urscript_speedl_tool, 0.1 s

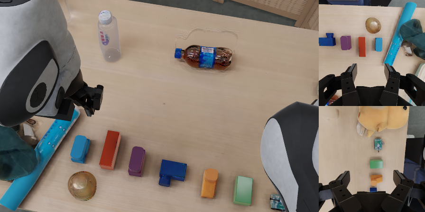R 261 630 201, 1 100 0, -20 1 -98, 80. L -165 630 299, 0 100 2, -99 0 17, 52. Camera 897, 0 90 43, 100 0 0

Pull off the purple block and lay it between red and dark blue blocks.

speedl(in_tool([0.004, 0.000, 0.001, -0.02, -0.01, 0.00]), a=5) # right
rq_move(14) # right
speedl(in_tool([0.005, 0.000, 0.001, -0.01, 0.02, 0.02]), a=5) # left
rq_move(98) # left
